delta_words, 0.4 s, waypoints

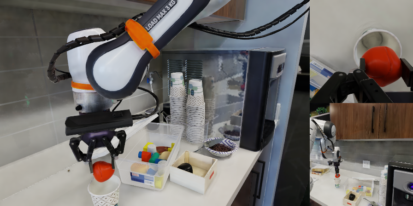R -151 313 459, 1 100 0, -96 1 -29, 49. Camera 488, -1 29 96, 100 3 0

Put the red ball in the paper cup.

R left 2 down 34 away 2 tipleft 1 close 40
